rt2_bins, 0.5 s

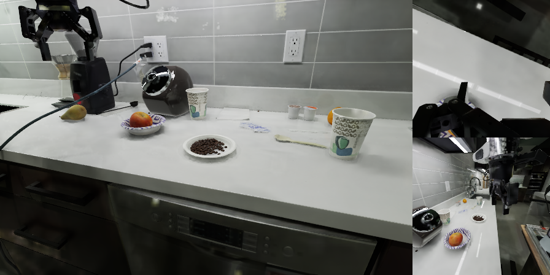R 380 147 249, -8 -3 -100, -50 87 2, 88. Camera 54 -340 275, 83 39 -41, 42 -91 -3

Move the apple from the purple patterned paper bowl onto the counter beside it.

0 224 135 76 133 120 237 0
